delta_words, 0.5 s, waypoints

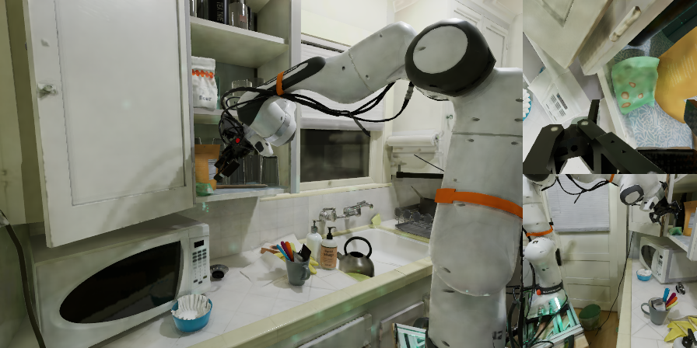R -155 75 867, -69 68 24, -13 -45 88, 81. Camera 519, 0 9 100, 100 0 0

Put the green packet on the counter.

R left 58 down 54 away 24 tipaway 1 ccw 6 close 1
